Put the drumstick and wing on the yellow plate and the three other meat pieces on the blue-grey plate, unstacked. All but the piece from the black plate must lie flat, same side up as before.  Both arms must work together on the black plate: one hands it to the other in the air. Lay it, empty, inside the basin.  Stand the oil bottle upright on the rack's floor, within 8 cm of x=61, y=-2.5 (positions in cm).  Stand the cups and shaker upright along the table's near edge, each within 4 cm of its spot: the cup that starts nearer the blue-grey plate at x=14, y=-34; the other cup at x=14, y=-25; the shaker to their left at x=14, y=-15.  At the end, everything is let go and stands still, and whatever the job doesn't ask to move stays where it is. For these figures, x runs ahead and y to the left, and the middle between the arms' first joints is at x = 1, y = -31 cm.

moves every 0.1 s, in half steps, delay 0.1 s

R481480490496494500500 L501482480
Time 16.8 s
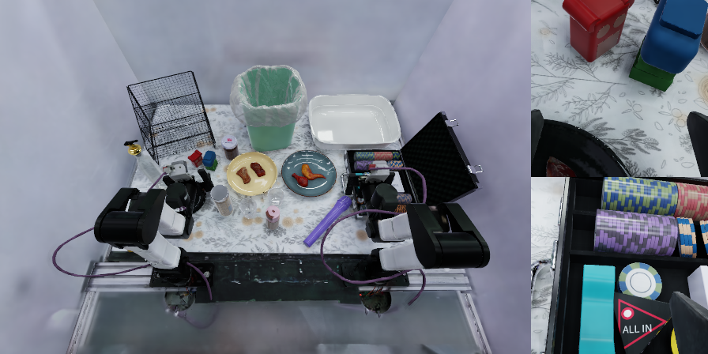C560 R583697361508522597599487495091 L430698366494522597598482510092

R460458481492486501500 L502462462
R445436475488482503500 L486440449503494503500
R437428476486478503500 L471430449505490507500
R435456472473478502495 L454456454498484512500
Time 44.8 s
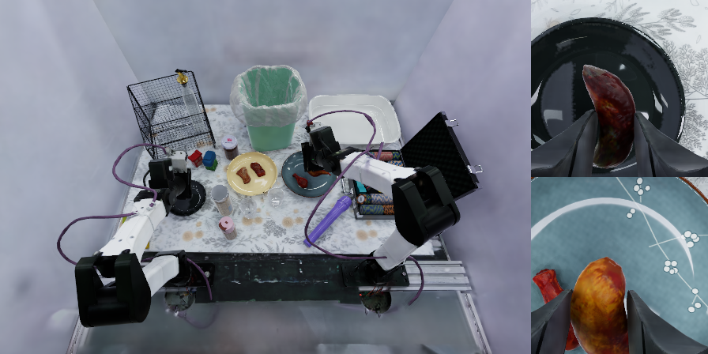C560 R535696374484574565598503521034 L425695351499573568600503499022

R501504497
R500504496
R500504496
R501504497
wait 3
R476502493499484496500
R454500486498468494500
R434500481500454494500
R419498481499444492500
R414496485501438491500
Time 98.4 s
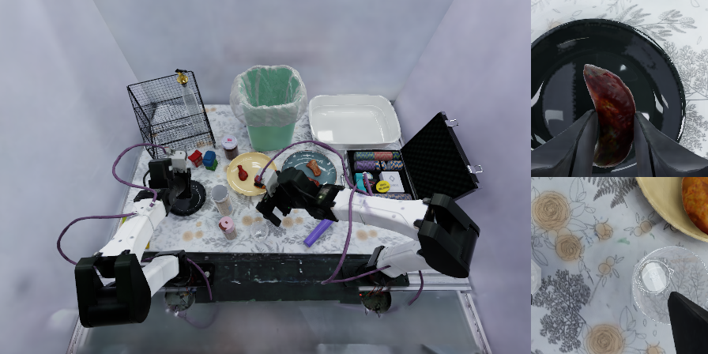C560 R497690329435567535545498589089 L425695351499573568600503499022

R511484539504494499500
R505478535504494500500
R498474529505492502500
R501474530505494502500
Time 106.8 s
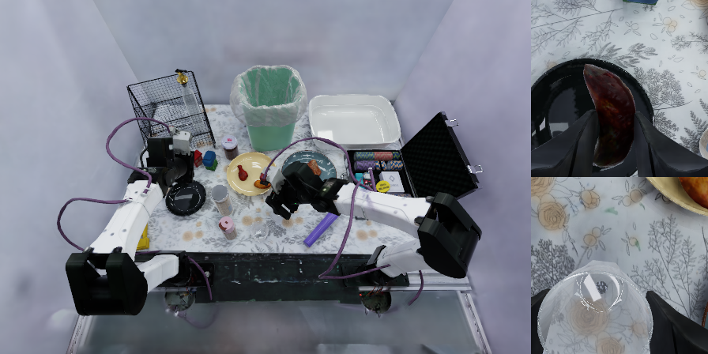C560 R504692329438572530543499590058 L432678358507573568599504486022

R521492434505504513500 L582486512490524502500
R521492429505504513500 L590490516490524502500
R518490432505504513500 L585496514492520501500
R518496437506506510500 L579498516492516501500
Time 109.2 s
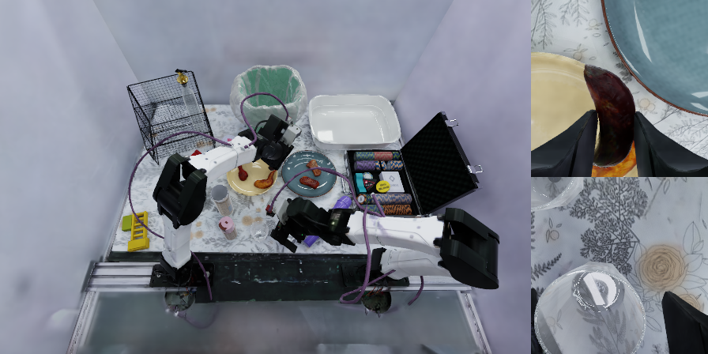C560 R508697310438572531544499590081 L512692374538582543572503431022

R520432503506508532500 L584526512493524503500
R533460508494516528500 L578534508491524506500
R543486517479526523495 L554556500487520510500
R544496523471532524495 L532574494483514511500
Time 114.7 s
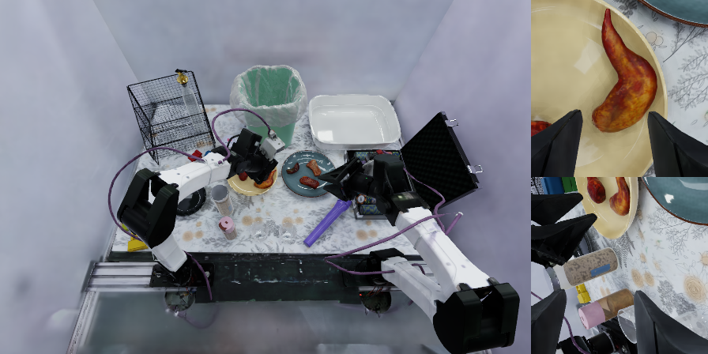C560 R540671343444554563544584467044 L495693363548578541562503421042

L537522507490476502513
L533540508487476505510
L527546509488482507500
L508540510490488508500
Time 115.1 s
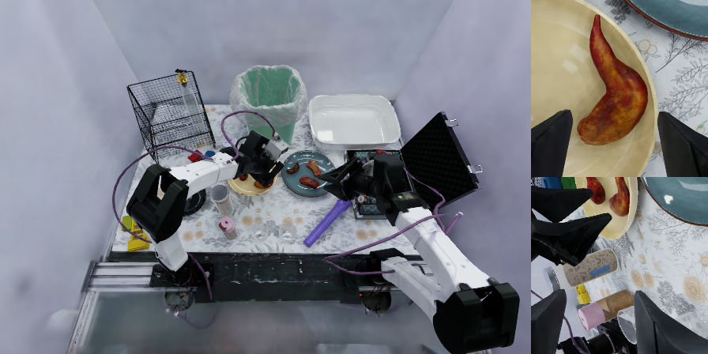C560 R540671344445554564544584467044 L500699362543582538566500425055

L501532513494490507500
L503518514495492504500
L505510513497494503500
L505502513
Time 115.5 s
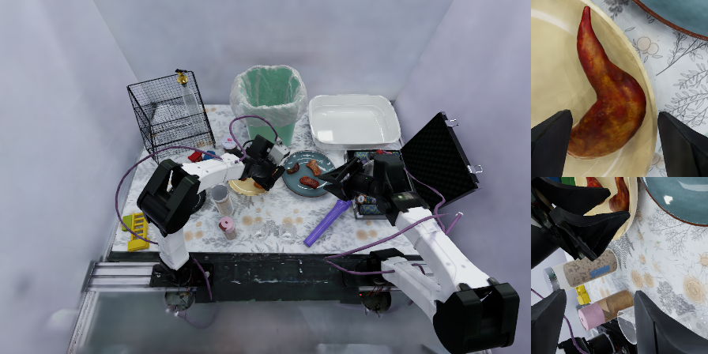C560 R541671344445554564544584467044 L499705362539585536568500427055

L504498511
L499496513
L494496517
L490500519
L487504522
L485510523
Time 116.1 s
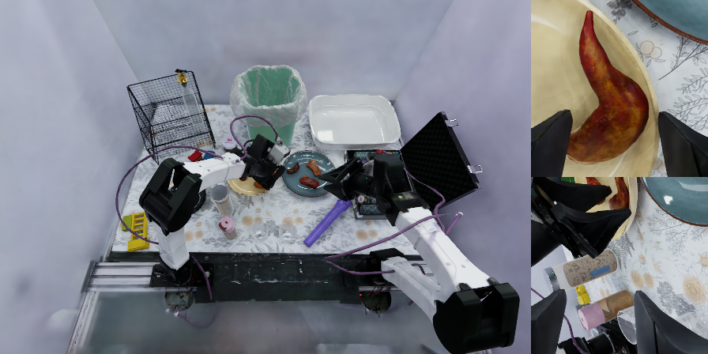C560 R541671344445554564544584467044 L499705363539585536568500427055

L484518524
L481522527
L478528526
L474530526
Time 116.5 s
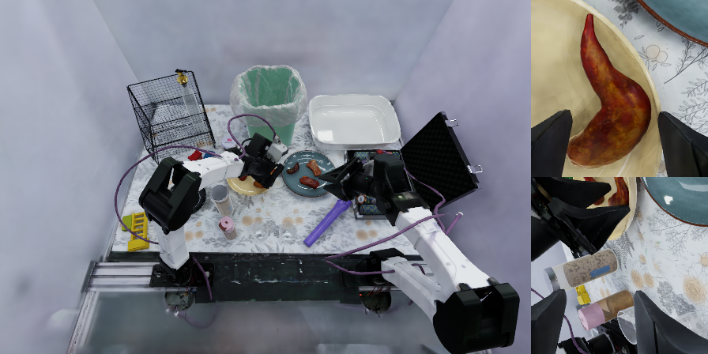C560 R541671344445554564544584467044 L498705365541584536569497427055

L469534525500498506500
L472532517500500506500
L480520514
L488514509
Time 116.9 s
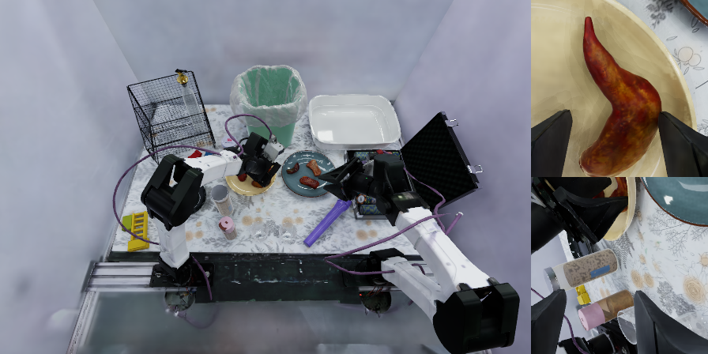C560 R541671344445554564544584467044 L495708367539584537570499428055

L491514506
L496504501503500501500
L500494496
L494454496510498492500
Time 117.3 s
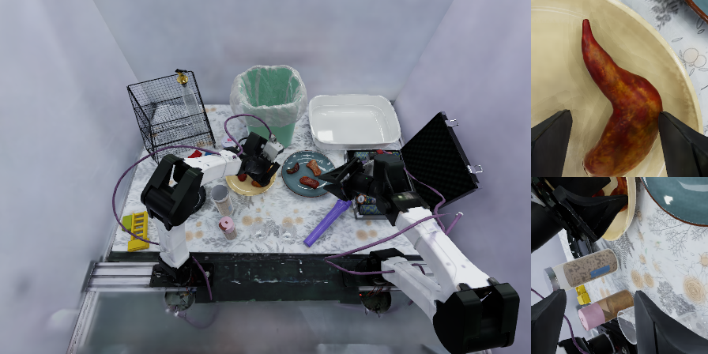C560 R541671344445554564544584467044 L495708368539584537570500428055

L490416497516494487500
L468392495515482479500
L455378501514472471500
L436396497505462468500
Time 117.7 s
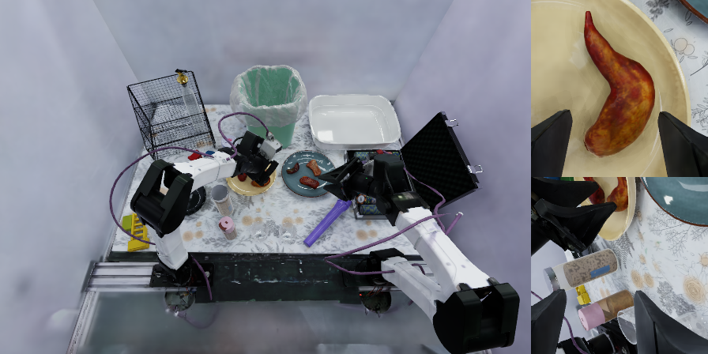C560 R541671344445554564544584467044 L492696367543578545572500431055

L429424489494458468500
L431442482487458468494
L432450475485458467494
L427454473485458467494
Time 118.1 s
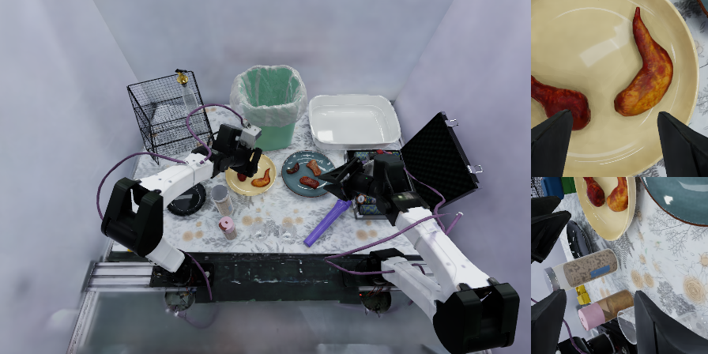C560 R541671344445554564544584467044 L480686367543573554585489448050

L424456472486458465500
L422462473486458465500
L424470470486460465500
L424478470486462465500
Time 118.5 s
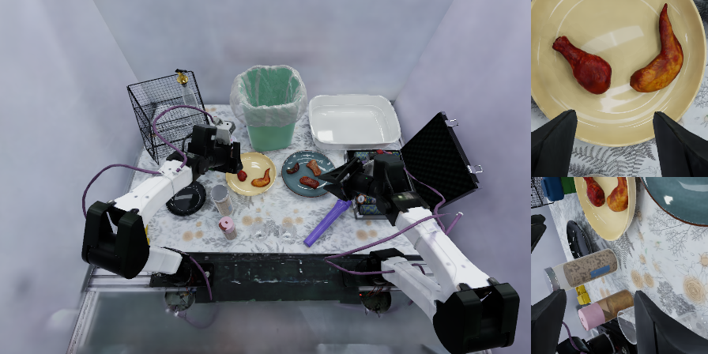C560 R541671344445554564544584467044 L467679365541568561591474469049

L424484470487462467500
L423488468487462467494
L425492468487464467494
L427494467488464464494
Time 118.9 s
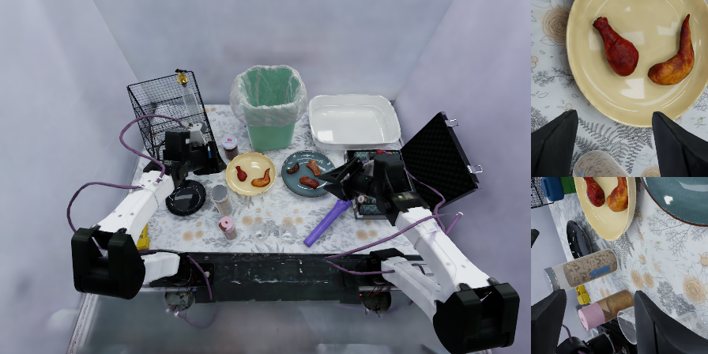C560 R541671344445554564544584467044 L453677362536565566591460490044

L428496464488464464500
L431502461488464464500
L434504458490466463500
L436508452490466463495
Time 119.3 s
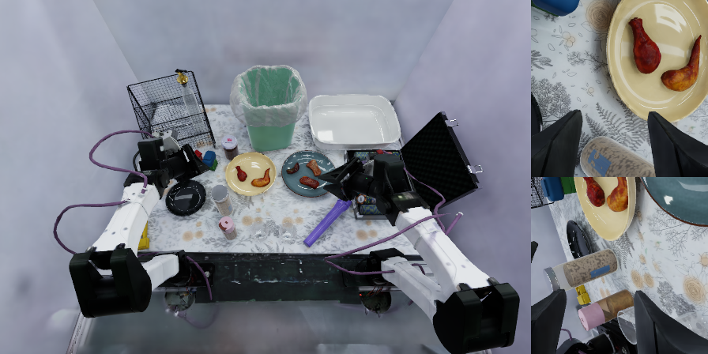C560 R541671344445554564544584467044 L440676358531563571585448509042

L439512449489466461500
L444516445489466461495
L449520443489466461500
L456526438490468463500
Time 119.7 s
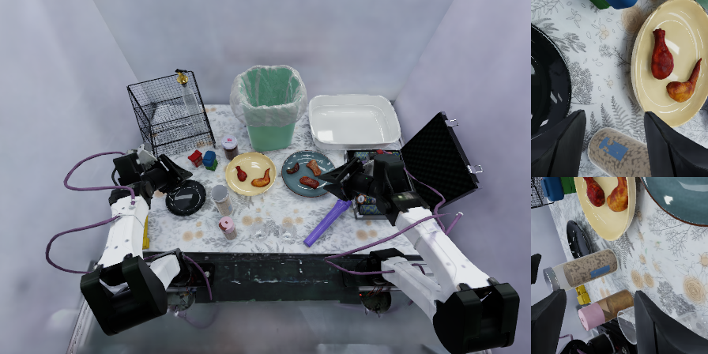C560 R541671344445554564544584467044 L426679351524561575570436530036

L459528435492468462500
L461532434492468462500
L463532435492470462500
L467536438492472464494
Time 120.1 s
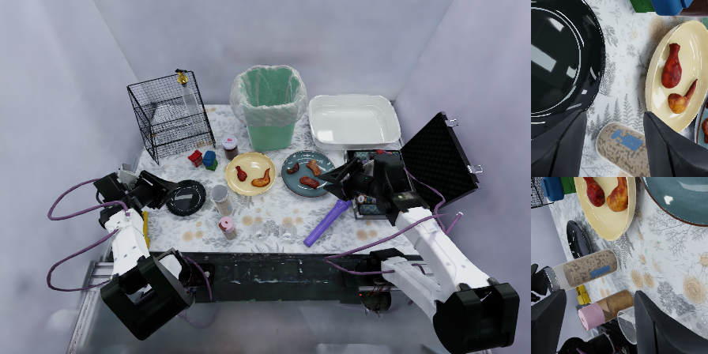C560 R541671344445554564544584467044 L415683341516561577551428547036

L469538439495474465494
L489530455497486475500
L494534464497492477500
L499534470499498481500
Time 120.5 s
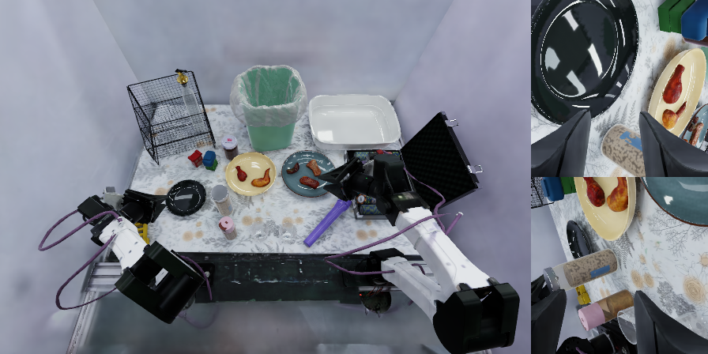C560 R541671344445554564544584467044 L408688334510562578534425556031

L496538469502496482500
L501528476501498487500
L509522486503504492500
L512520493504508494500
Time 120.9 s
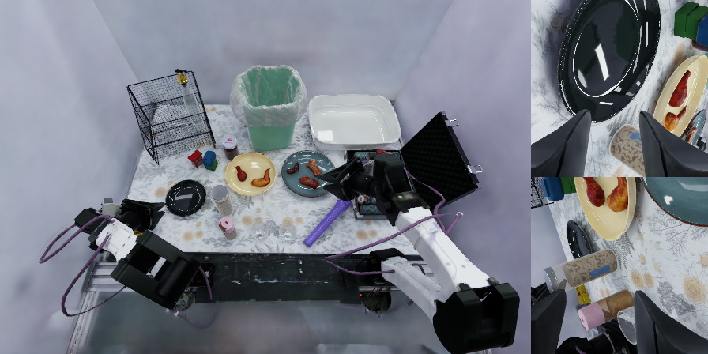C560 R541671344445554564544584467044 L406693330510563577527424559031

L512524493504506494500
L508524493505504496500
L505518496506504498500
L502516499508504499500
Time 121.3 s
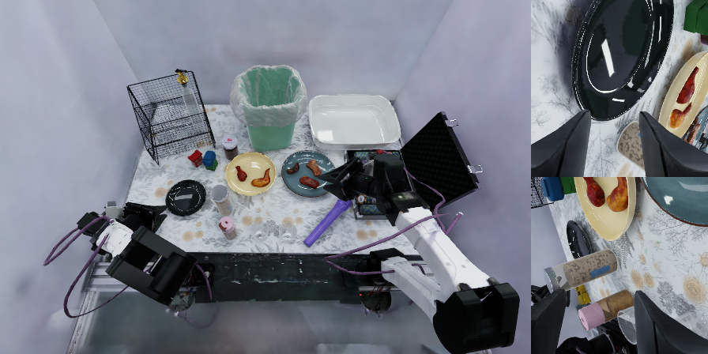C560 R541671344445554564544584467044 L407697328512564576526424559031

L504516499507506497500
L504516499506506500500
L504508499506504500500
L506502500506504500500
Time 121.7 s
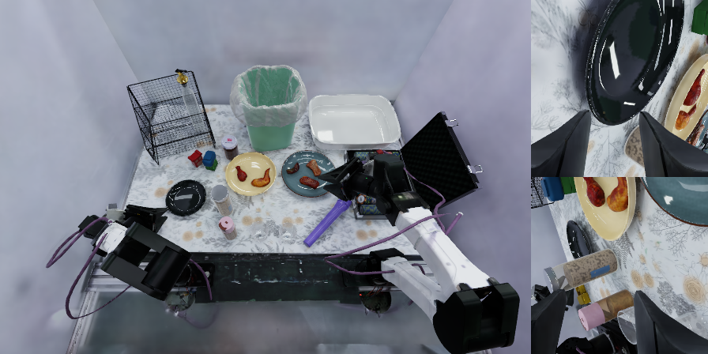C560 R541671344445554564544584467044 L406700328512563576526424559031

L507498502506504498500
L507498502506504498500
L507498502506504498500
L509498501506504498500
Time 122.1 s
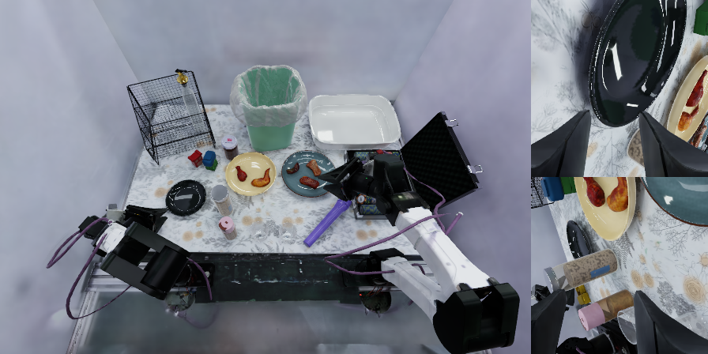C560 R541671344445554564544584467044 L406700328512563577527424559031

L509498501506504498500
L506500500
L504498500
hold
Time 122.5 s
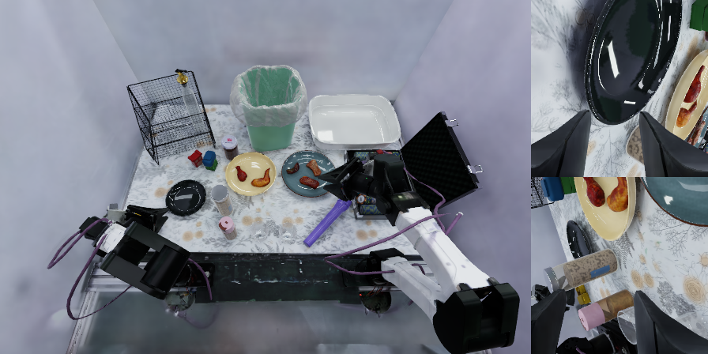C560 R541671344445554564544584467044 L407700328514561578527422556031

hold
hold
hold
L500522500
L500544500
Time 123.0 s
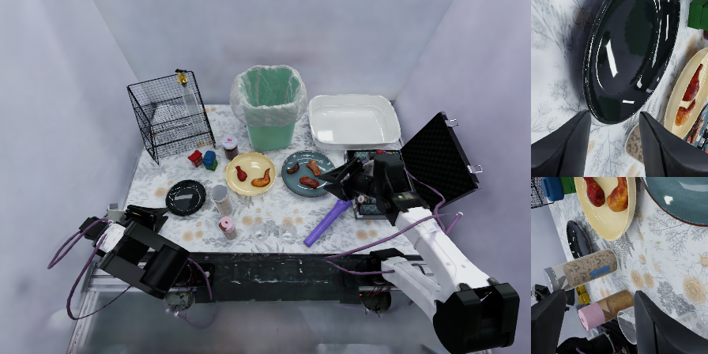C560 R541671344445554564544584467044 L407700328514561578527422556031

L502558506500496500500
L501556513501494504500
L498534529506488510500
L495516541506482515500
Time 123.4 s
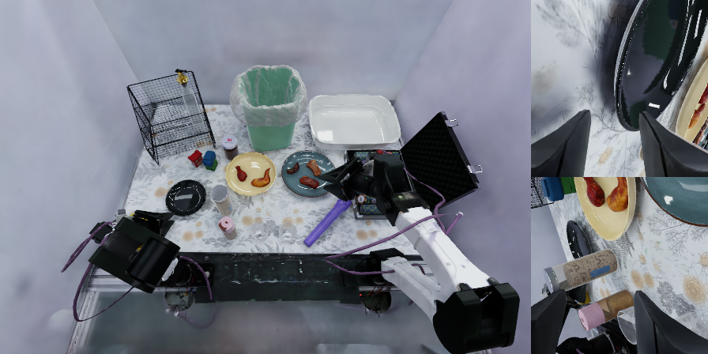C560 R541671344445554564544584467044 L411709328515561578524421557031

L491504542503486512500
L481496540499490509500
L477498533497496503500
L481500529494500500500
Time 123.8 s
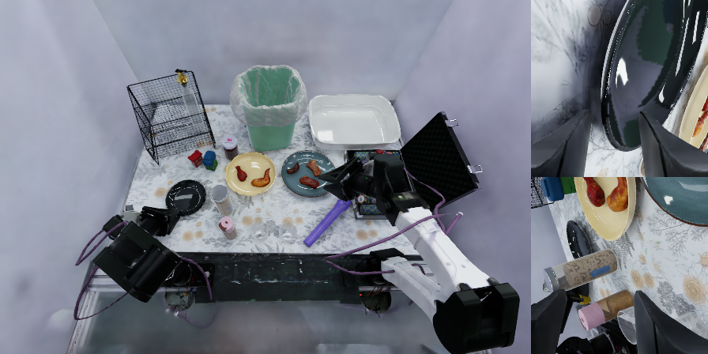C560 R541671344445554564544584467044 L414710332514559579525420555030

L480496525
L480496519496498506500
L477496513496494506469
L477496511496494506469
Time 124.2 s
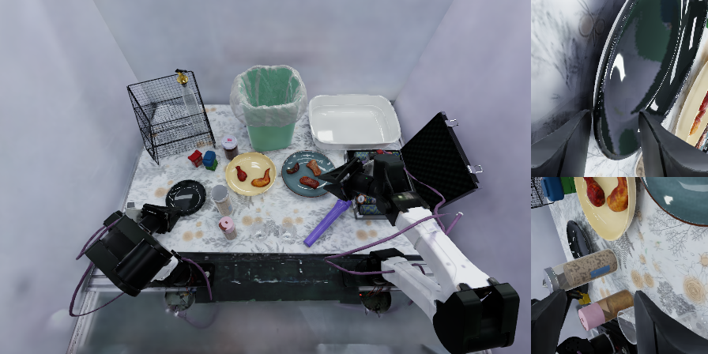C560 R541671344445554564544584467044 L414710334517560578526420555020

L477496511497494508480
L479494513498496507500
L481492512500496504500
L485490510
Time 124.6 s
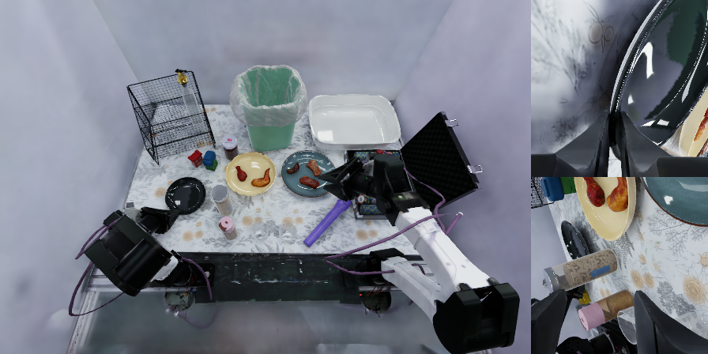C560 R541671344445554564544584467044 L412711334515562577527422557004

L492482507
L499472503
L502446499
L504422499
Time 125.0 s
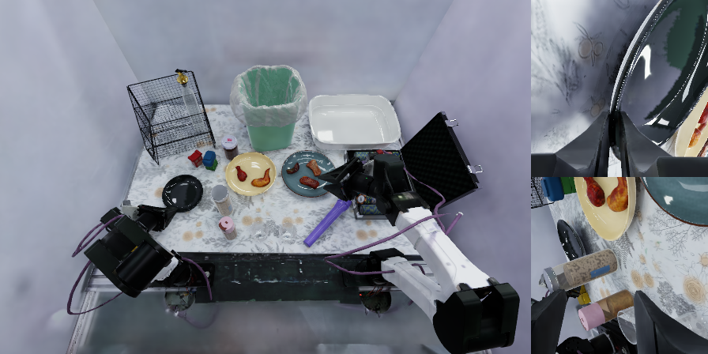C560 R541671344445554564544584467044 L410707336512561578527422557004

L507400495
L513394490497502493496
L522432485493500488496
L527472481490502487496
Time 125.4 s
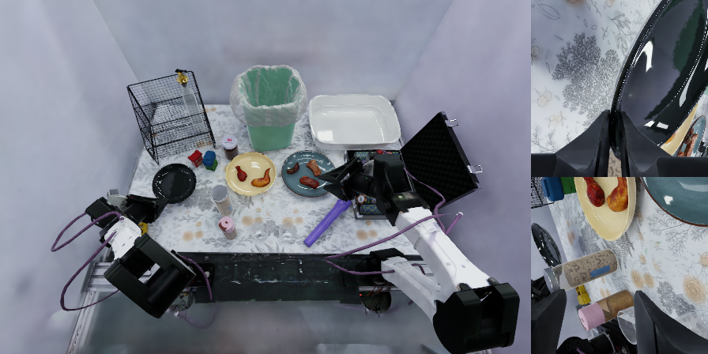C560 R541671344445554564544584467044 L407689338509558581532422553004

L529506480490502485496
L524514484490502487496
L515508490494500491496
L510506494498500494496
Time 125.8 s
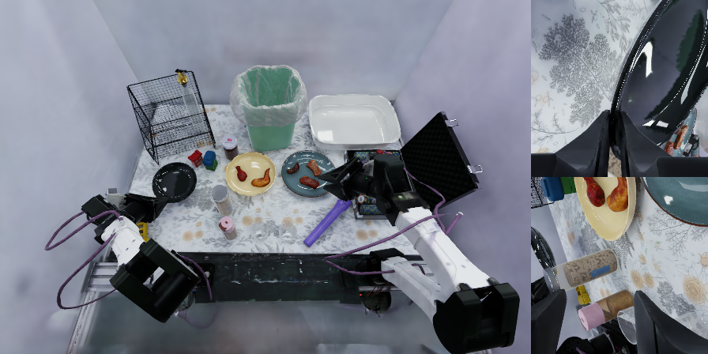C560 R541671344445554564544584467044 L410689336512561578528422556004

L507504495
L505502496
L506502498
L506502498
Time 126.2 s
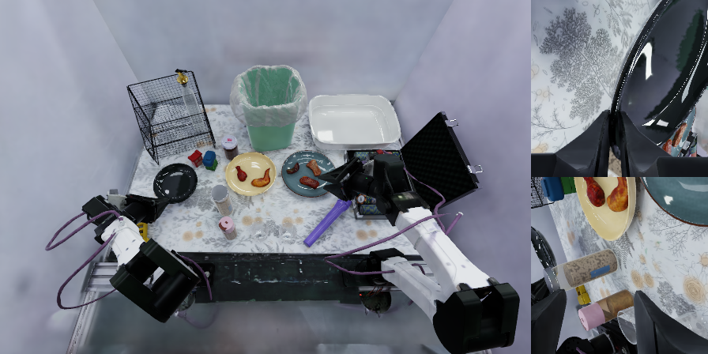C560 R541671344445554564544584467044 L410690336513562578527422557004

L504502499
hold
L504504499
L504504499
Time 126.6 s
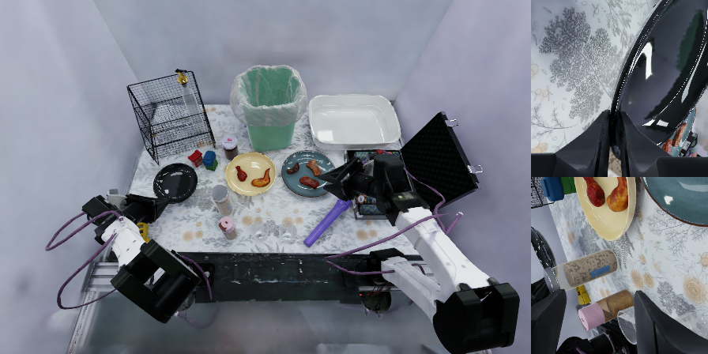C560 R541671344445554564544584467044 L410690336513561578527422557004

L504502499
hold
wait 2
L513452510500510500496
L524406516498520501496
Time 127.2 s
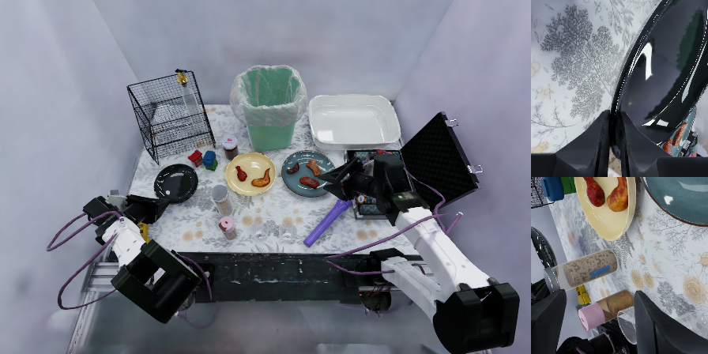C560 R541671344445554564544584467044 L411690335513562577526422557004

L536366526498526501496
L545346532500530504496
L562384521494528500496
L575424511487524494496
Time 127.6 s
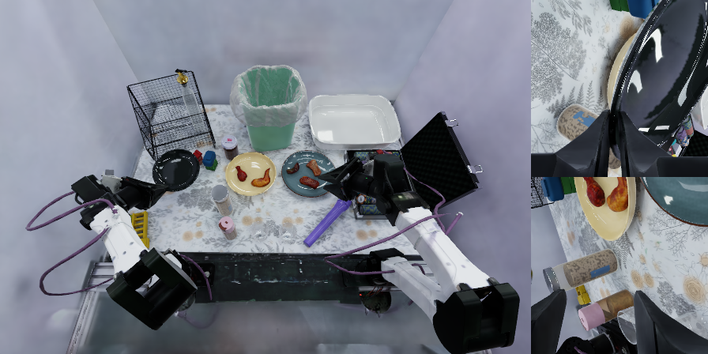C560 R541671344445554564544584467044 L417668341523560577539422549004

L580460507484518493496
L577474510484514498496
L573480516488510503496
L572478523493508505496
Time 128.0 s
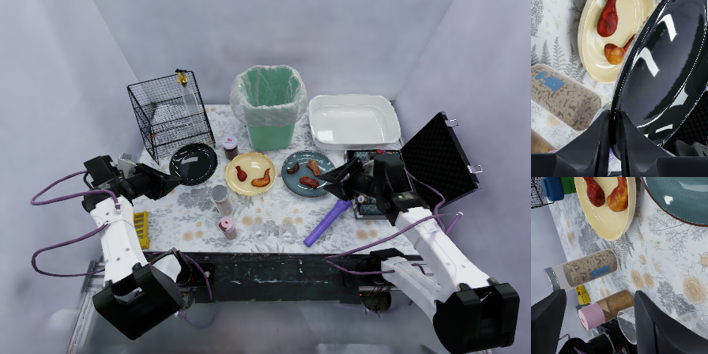C560 R541671344445554564544584467044 L433665342538563567543423548004

L567476527498504507496
L565476534501502508496
L562474542506502509496
L563472546508502510496
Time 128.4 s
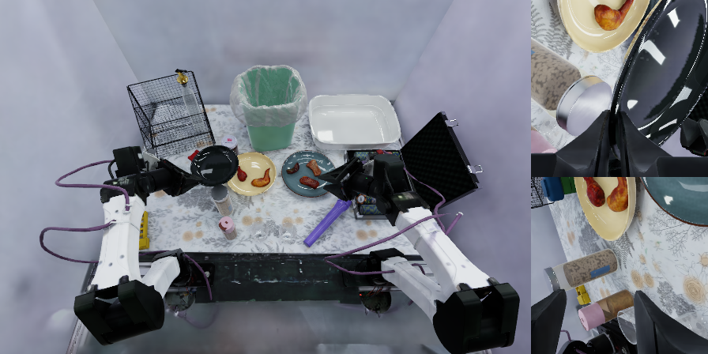C560 R541671344445554564544584467044 L448665342545567559548426548004

L564472552510500509496
L565474556510500509496
L568476557511500506496
L568478557511500506496
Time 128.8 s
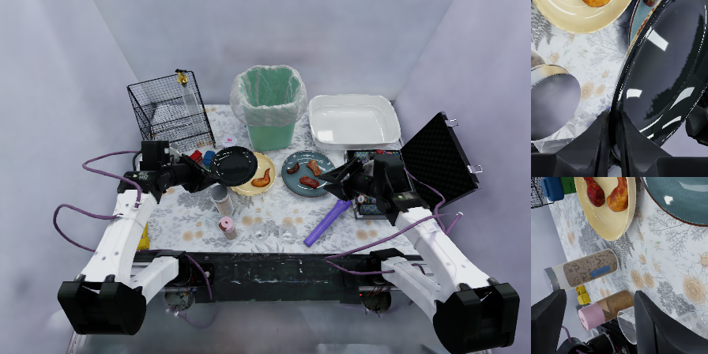C560 R541671344445554564544584467044 L461666343549569552553428545004

L570482556513502506496
L574484557515502505496
L576490556517504504496
L576492556516504502496
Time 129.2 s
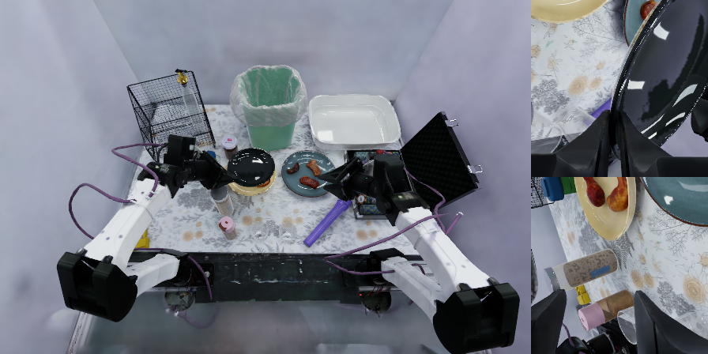C560 R541671344445554564544584467044 L474669345552572546558431542004

L578496555518504502496
L578498555518504502496
L582498554519504499496
L583500553519506499496
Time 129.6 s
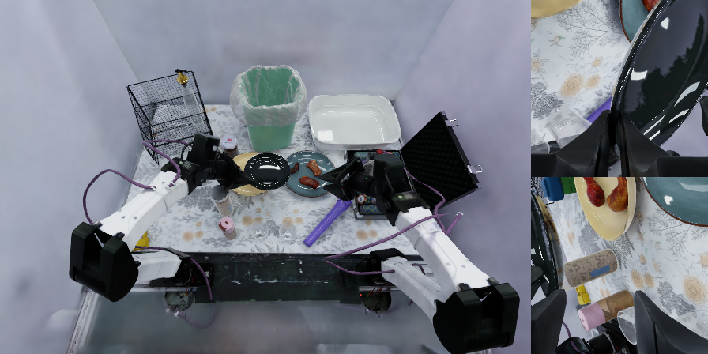C560 R541671344445554564544584467044 L486675346555574539563432539004

L580498554519504499496
L573492553520504496496
L562486553520502496496
L541476550520498496496
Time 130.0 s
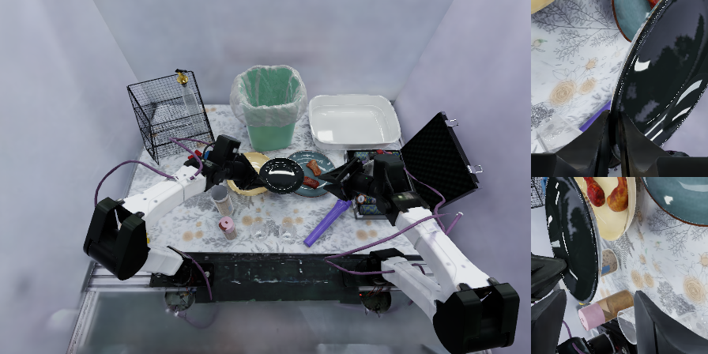C560 R541671344445554564544584467044 L497681347557574535566433534004

L536474548520496496496
L535476544520496496496
L537478544518498497496
L534480542516498498496
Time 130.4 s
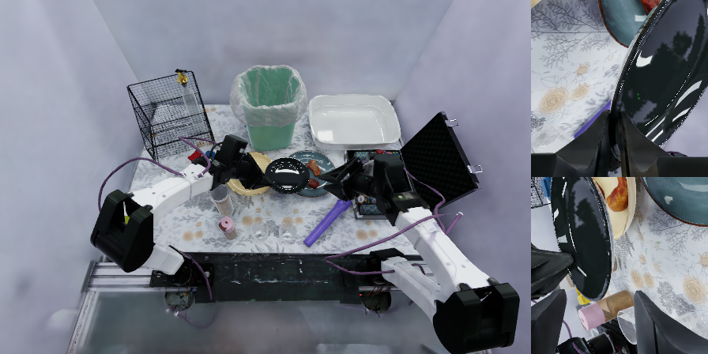C560 R541671344445554564544584467044 L501682347559574534566432532004

L532478543516496498496
L530476542518496497496
L531476539518496497496
L529478540516496498496
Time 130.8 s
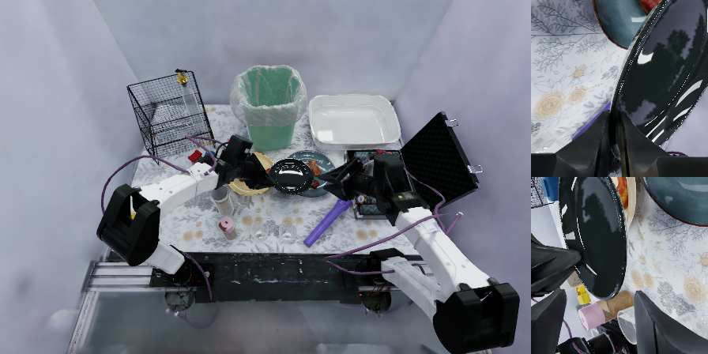C560 R541671344445554564544584467044 L504684348559574533567432531004

L525476542516496496496
L519474542516494496496
L516470539517494495496
L515470537516494496496
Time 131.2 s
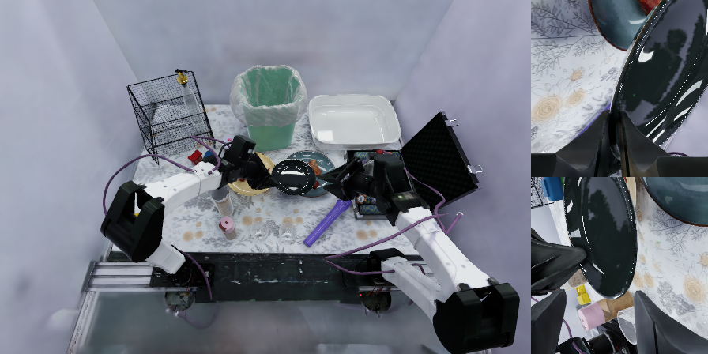C560 R541671344445554564544584467044 L505684348559574532567433530004

L513470538516494498496
L512470536516494498496
L511474532514494497496
L507482523510496498496
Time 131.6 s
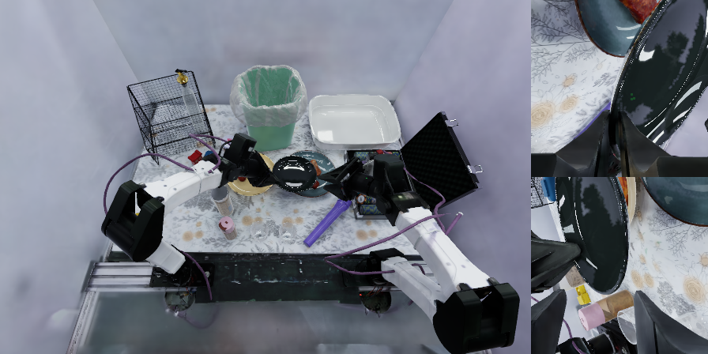C560 R541671344445554564544584467044 L506681352560571537566430528004

L503496512504496500496
L501502504
hold
hold
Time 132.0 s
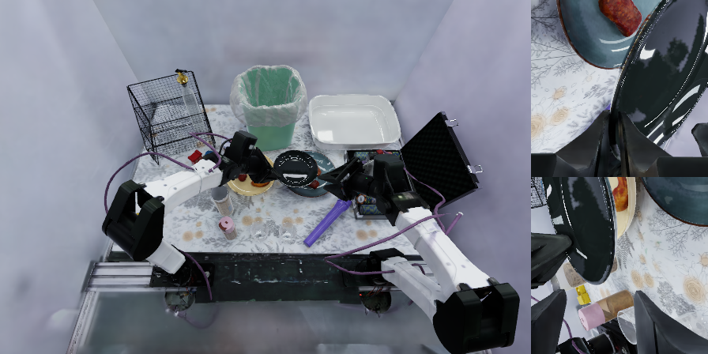C560 R541671344445554564544584467044 L507681353559570539566430527004

hold
hold
R493514509494496502500
R486526519486494503500
R476534527482492503500
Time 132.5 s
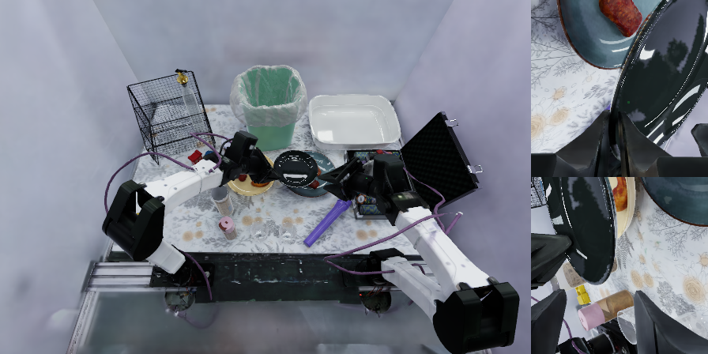C560 R540672344445556562544583465044 L507681353559570539566430527004

R472524526486490501500
R470510523490490502500
R471494518497490503500
R474496515499490503500
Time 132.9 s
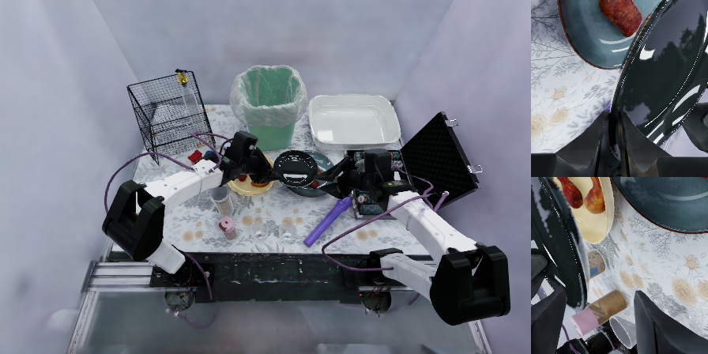C560 R538678348444562554546578457044 L507681353559570539566430527004

R476502510497492503500
R477504507496492501500
R479500506497492503500
R480496508499494503500
